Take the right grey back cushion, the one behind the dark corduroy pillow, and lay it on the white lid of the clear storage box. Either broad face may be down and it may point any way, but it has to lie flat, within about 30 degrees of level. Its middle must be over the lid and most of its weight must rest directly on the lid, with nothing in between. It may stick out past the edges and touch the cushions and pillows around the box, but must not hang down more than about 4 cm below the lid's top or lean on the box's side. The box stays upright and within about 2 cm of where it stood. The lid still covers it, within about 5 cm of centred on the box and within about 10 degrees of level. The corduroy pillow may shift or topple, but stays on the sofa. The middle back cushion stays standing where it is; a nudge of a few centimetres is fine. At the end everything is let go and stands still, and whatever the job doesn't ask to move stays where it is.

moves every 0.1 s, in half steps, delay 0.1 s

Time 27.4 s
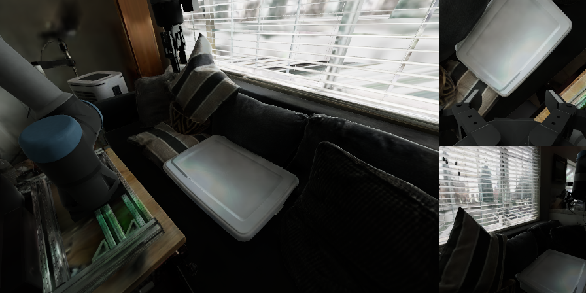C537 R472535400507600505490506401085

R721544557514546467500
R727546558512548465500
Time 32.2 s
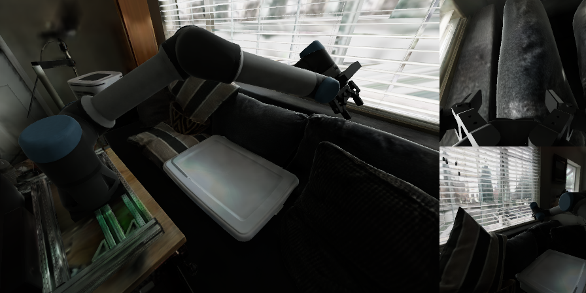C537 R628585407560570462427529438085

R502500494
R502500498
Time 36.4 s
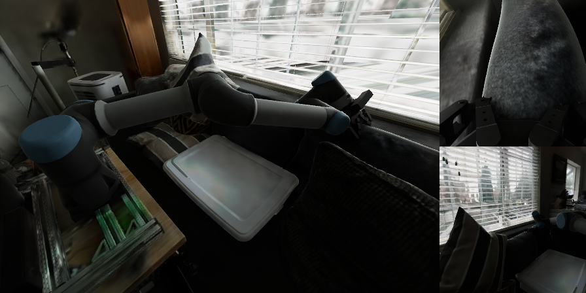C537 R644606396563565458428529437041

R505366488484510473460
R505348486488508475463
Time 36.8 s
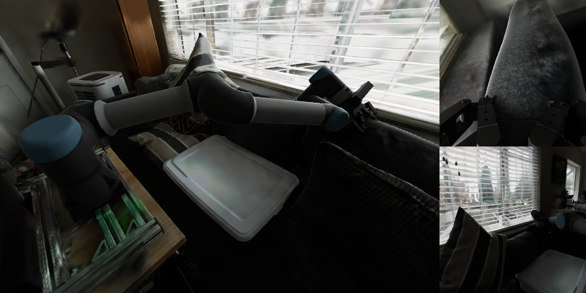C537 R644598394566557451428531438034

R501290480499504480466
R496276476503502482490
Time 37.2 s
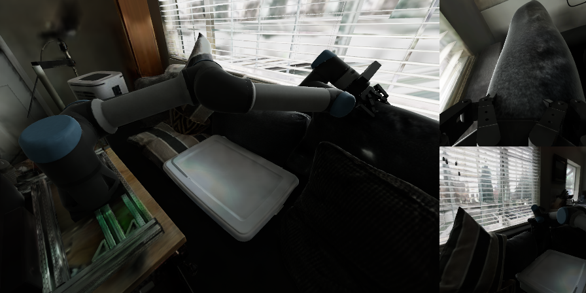C537 R645577392569552449429535439034

R476248466511502479490
R464240466513502479490
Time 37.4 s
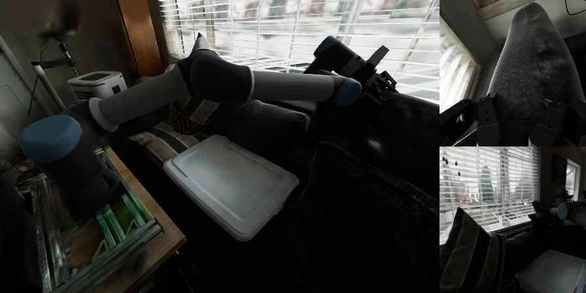C537 R644565390570551450430537440033

R454236467514500477490
R440234472516500477490
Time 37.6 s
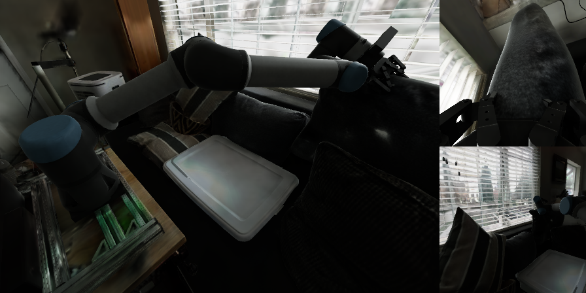C537 R643555388571550450430540440033

R428234475516500475490
R403242489518500475490
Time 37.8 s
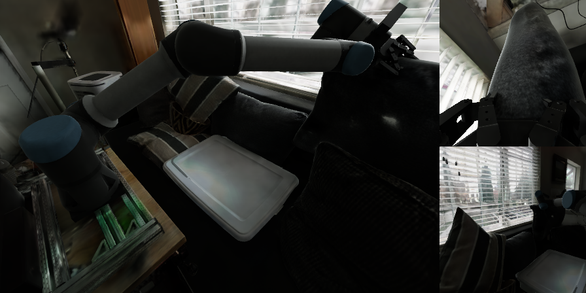C537 R640538386573549452432545442033

R382252498518500475490
R353272514518500475490
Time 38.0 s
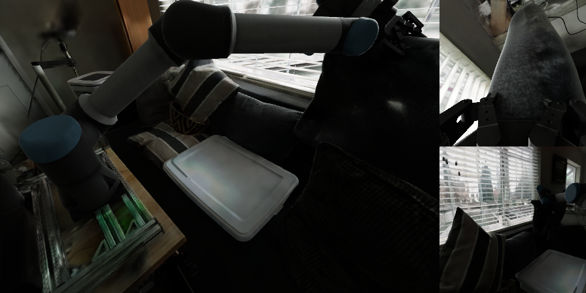C537 R636528385575548453433548443034

R330290528518500475490
R308312540518500477490
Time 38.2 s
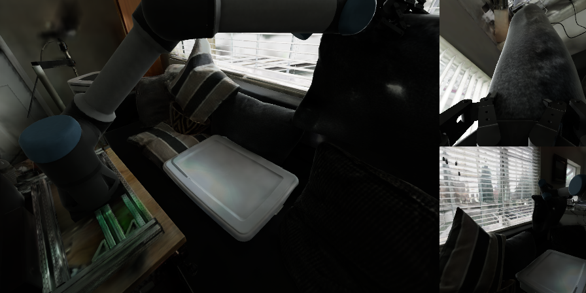C537 R627512385577546455436554446034

R293328547518500477490
R277352550517500479490
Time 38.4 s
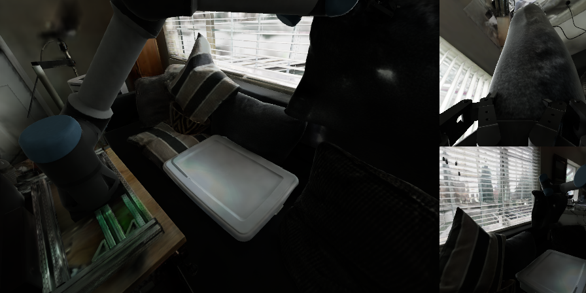C537 R617502387578544457438558448034

R267372551515502479490
R259396551513502481490
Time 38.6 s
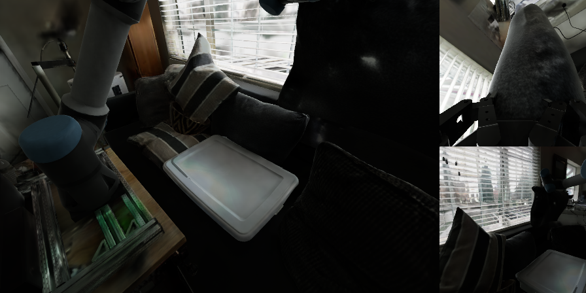C537 R605495390580543458440562450034

R253416552513504481490
R251436554511504483490
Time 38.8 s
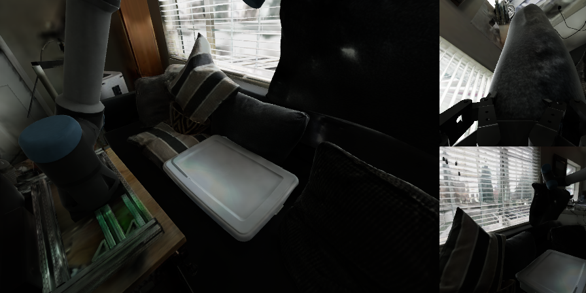C537 R591490394581542459442565451034

R249450554511504483490
R249460558511504483490
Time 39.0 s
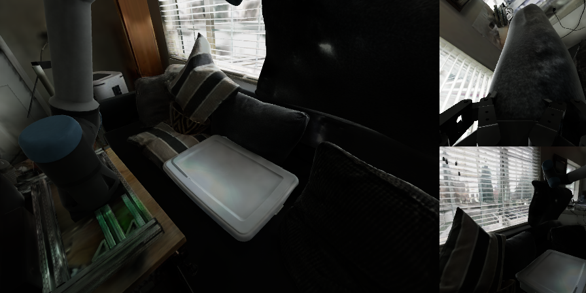C537 R577487397582541459443567453034

R251468558511504485490
R254472562511504485490
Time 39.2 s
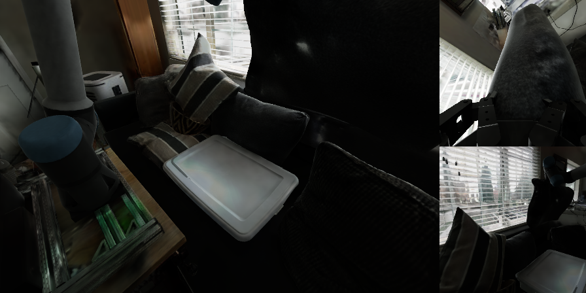C537 R566486400582540459444569454034

R256476563509504487490
R258482565509504487490
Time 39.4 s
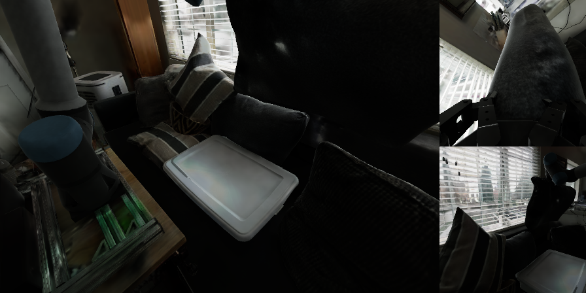C537 R551485404582539459445571456034

R260486567509504487490
R266504567509504487490
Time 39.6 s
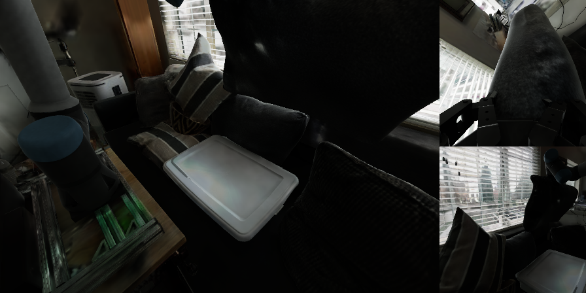C537 R534485409583538459446573458034

R272522566509504489490
R295554557507504489490
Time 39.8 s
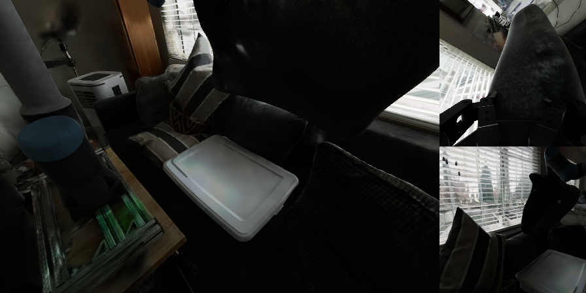C537 R520486414583537459447574460034

R317580547507504489490
R348602535507504489490
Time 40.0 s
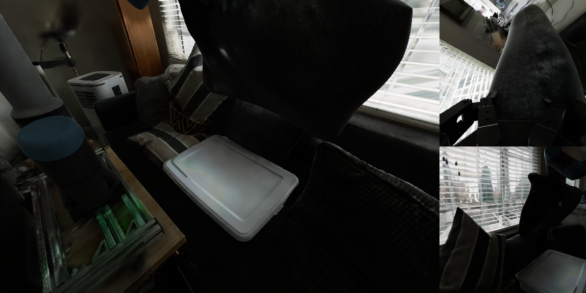C537 R508490418583537459447576461033

R376616527507502489490
R401610519507502491490
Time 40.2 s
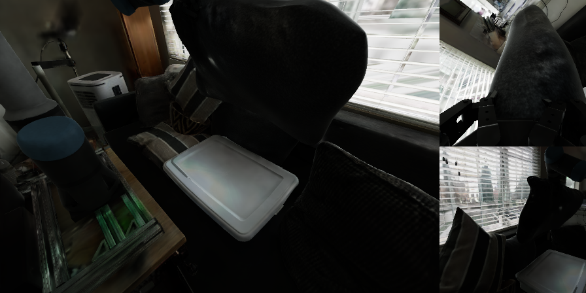C537 R500494420583537458448576462033

R421602514505502492490
R440578508506502494490
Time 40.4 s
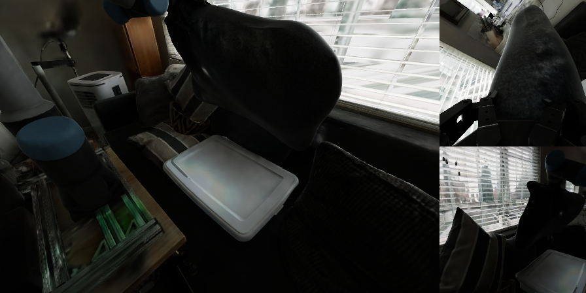C537 R492504422584536458449578464033

R454560505504502494490
R470534502504502496490
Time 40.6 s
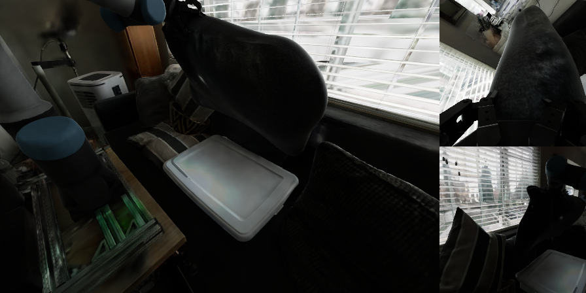C537 R489509423584536458449578464033

R480516499
R488502499
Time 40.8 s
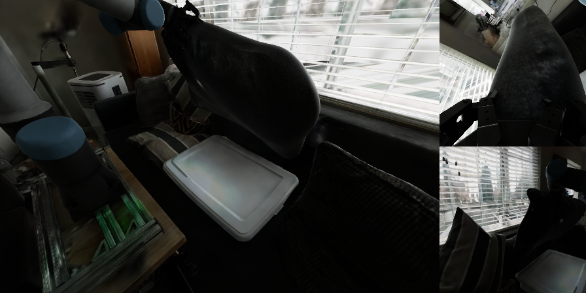C537 R486513423584536458449579465033

R492494499
R494490498
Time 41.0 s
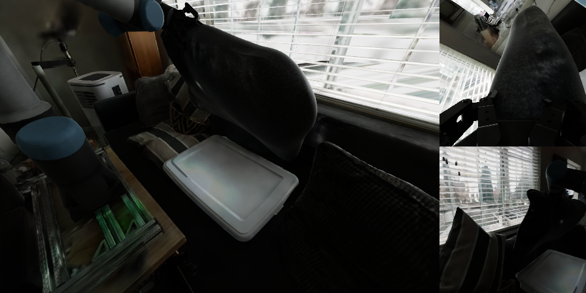C537 R486515423583536458449579466033

R496490498
R496490498
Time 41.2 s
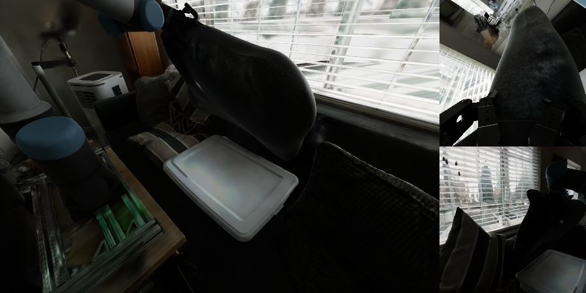C537 R485515423583536458449579466033

R498490498
R498492498
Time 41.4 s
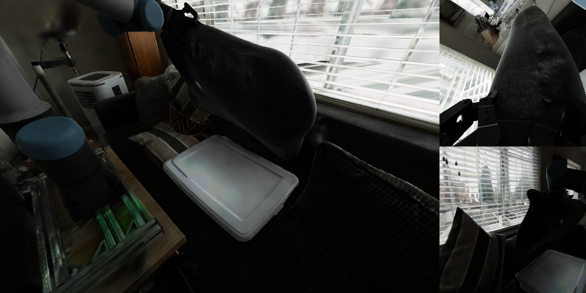C537 R485514423584535458449579466033

R500494500
hold
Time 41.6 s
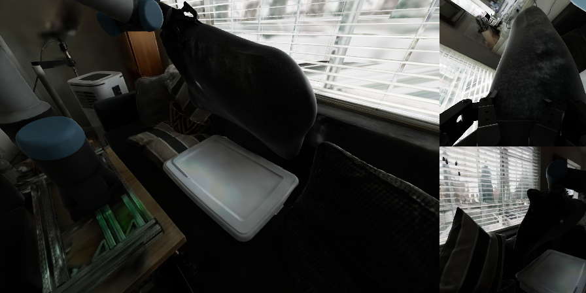C537 R485514423584535458450580466033

hold
hold
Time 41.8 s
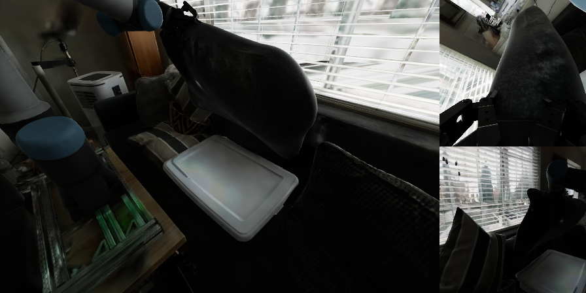C537 R485513423584535458450580466033

hold
R500512500
R500522500498500498490
R498546498496502498490
R498570498496504498490
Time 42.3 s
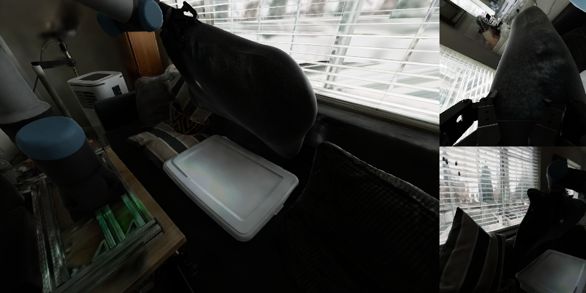C537 R485514423584534458451580466033

R496602496494506496490
R494628496492508497490
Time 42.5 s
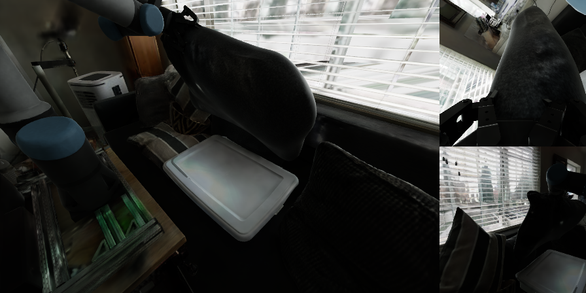C537 R485517423584534458451580466033

R494646496492506497490
R494656496494506496490
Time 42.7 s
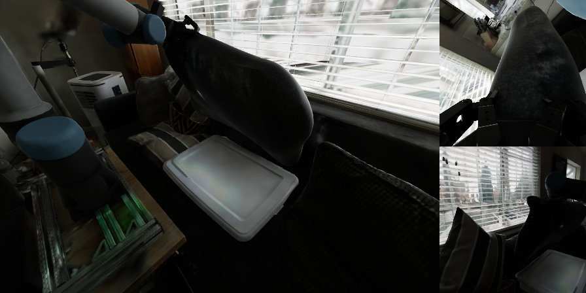C537 R485524422584532456451580466033

R494654494496504498490
R494650494
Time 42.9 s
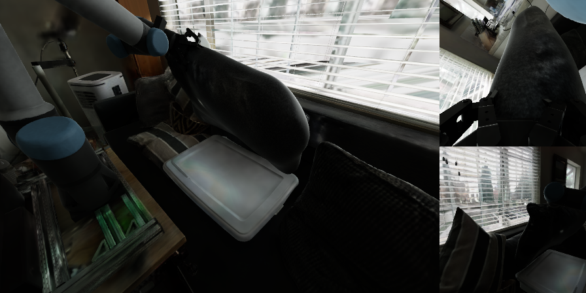C537 R484531422583531455451580465033

R483634489
R475620484
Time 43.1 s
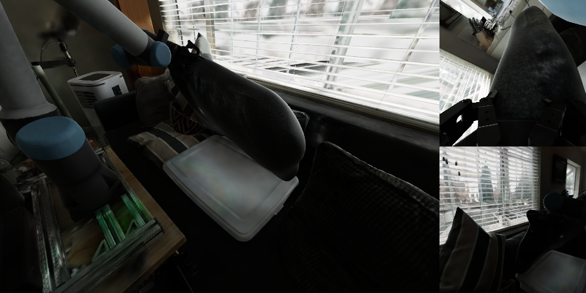C537 R484540422583531454451580466033

R460598473
R449582463
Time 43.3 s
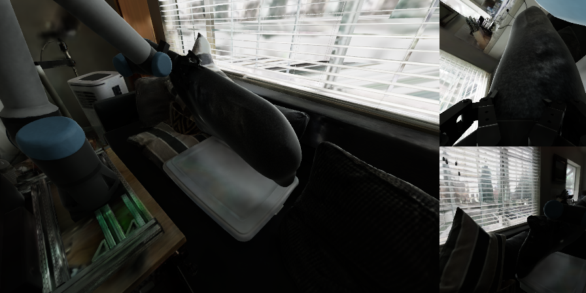C537 R483548422583531454451580466033

R437566454
R426556449
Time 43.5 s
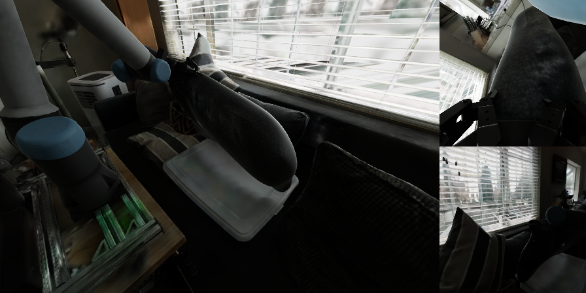C537 R480554419583531454451580466033

R418548442
R409544436498498502490
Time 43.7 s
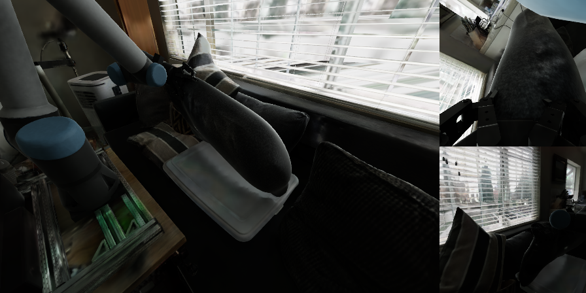C537 R476558417583531454451580466033

R403548431
R397556427498496506490
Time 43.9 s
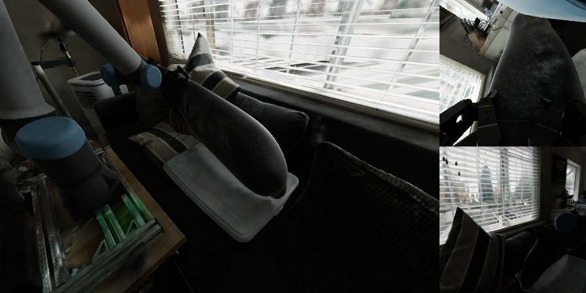C537 R471559413583530454452581466034

R392566423499496508490
R388576420499496508490
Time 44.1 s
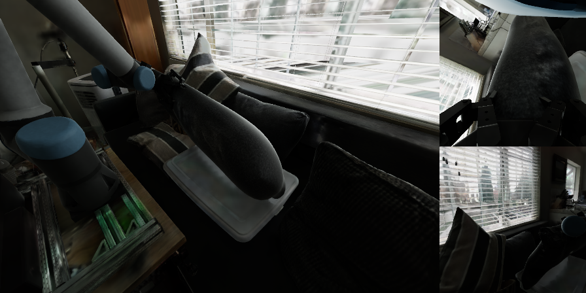C537 R465562409584531455452581466034

R384588418499496510490
R382598416499496510490
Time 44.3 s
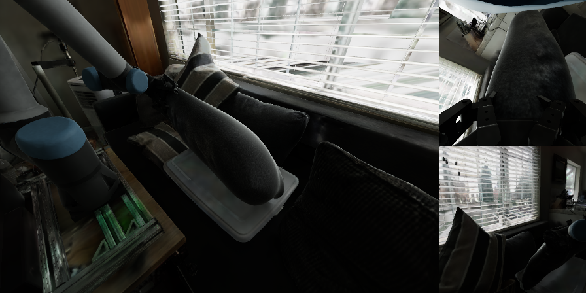C537 R460564406584531455452581466035

R384612416497498510490
R386620416497498512490
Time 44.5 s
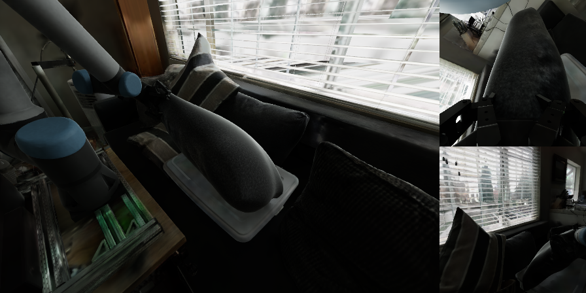C537 R454568402584532456452581466035

R396630417497500510490
R404636421495500510490
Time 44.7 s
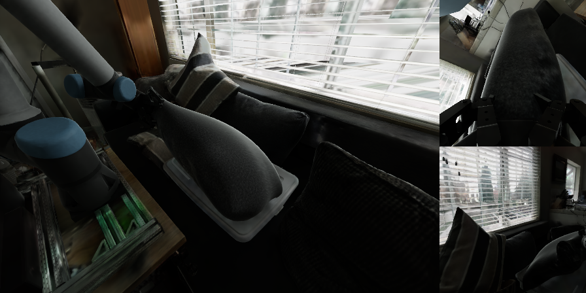C537 R445576397584534457451580466035

R427646429495502510490
R446650440493502509490
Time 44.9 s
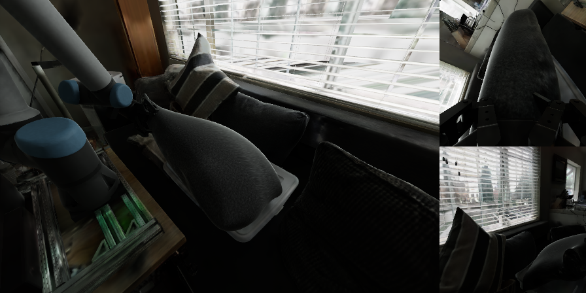C537 R440584393583535458449579466035

R466650450493504509490
R481648459493504509490
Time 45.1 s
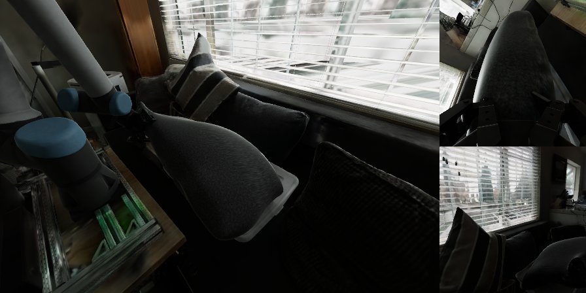C537 R436592390583536457448579466035

R490638467493504509490
R496630470492504507490
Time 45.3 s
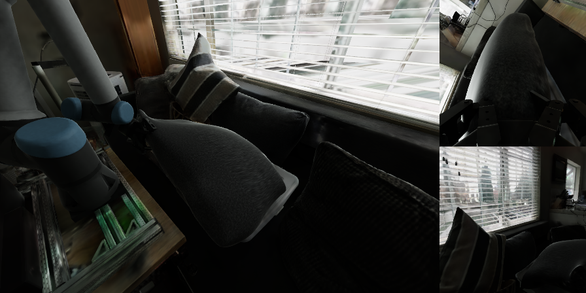C537 R435601388582537457447578466035

R498618474492504507490
R500610476494502506490
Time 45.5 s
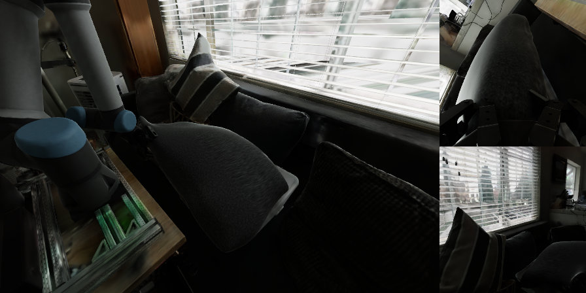C537 R435607387582537456447577466035

R500600478494502506540
R499590480494502506540
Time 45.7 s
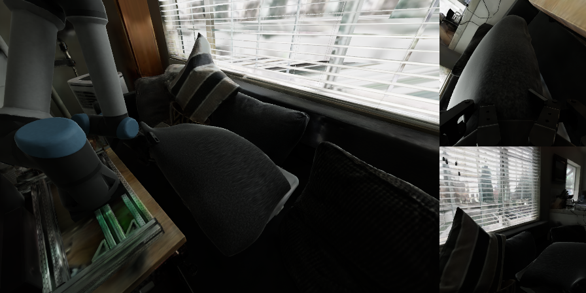C537 R436615386582537456446577465035

R499578482494502504540
R499566484494502504540
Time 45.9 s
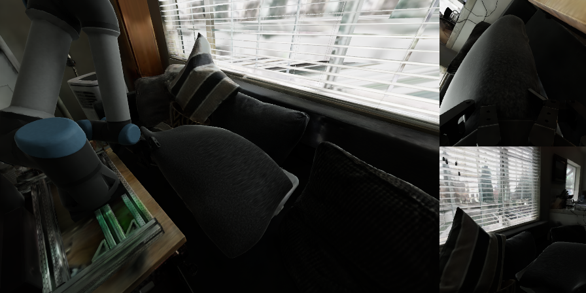C537 R436619386581538456446576465034

R499550484496502504538
R497534486496502504522
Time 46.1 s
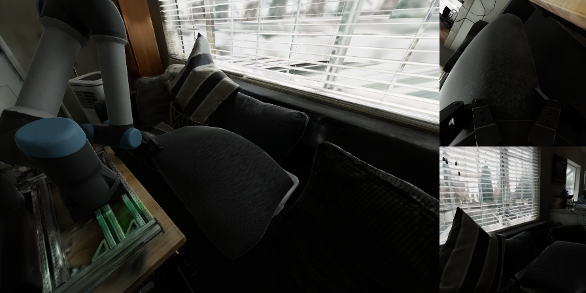C537 R436624385581538455445576465060

R497522488496502504507
R497514490
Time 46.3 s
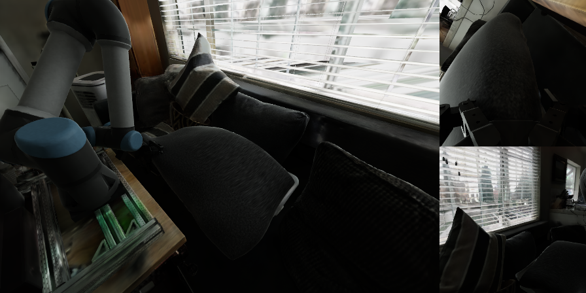C537 R436625385581538455445576465074

R497510490
R497510490
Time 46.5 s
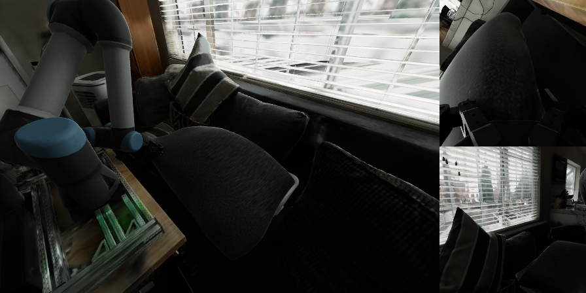C537 R436626385581538455445576464075

R497508490
R497506492
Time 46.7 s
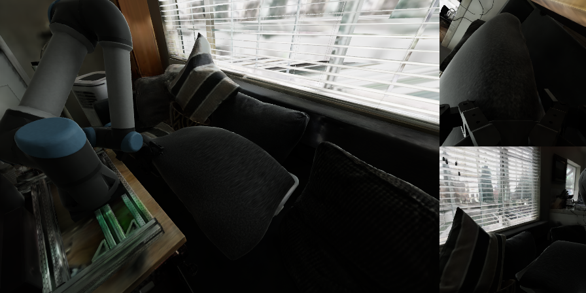C537 R436626384581538455444575464075

R498504496
hold
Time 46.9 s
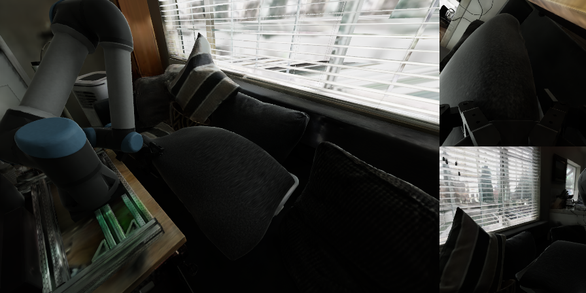C537 R436627384580538454444574464075

hold
hold
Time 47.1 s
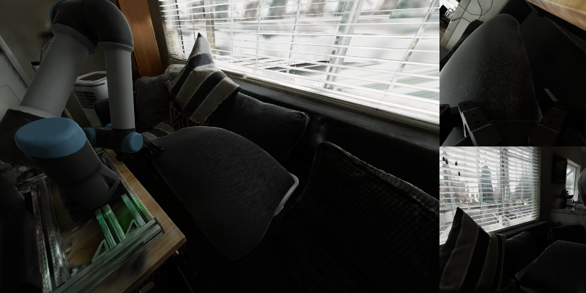C537 R436627383580539454443574464075

hold
R498488502500500498510
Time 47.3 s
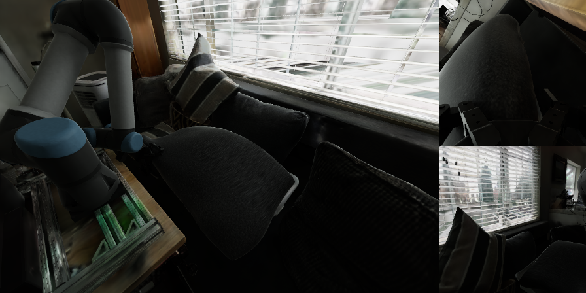C537 R435627383580539454443574464075

R496476504502500498510
R490452505502500498510
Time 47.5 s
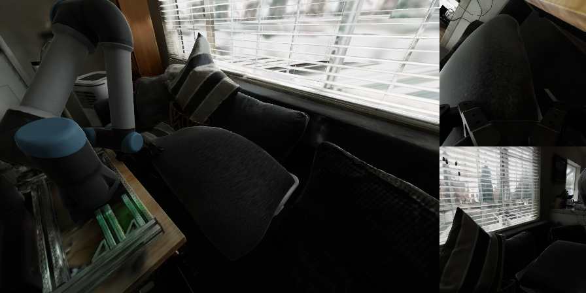C537 R435627383580538454443574464075

R486432507502500498510
R483406511500498502500
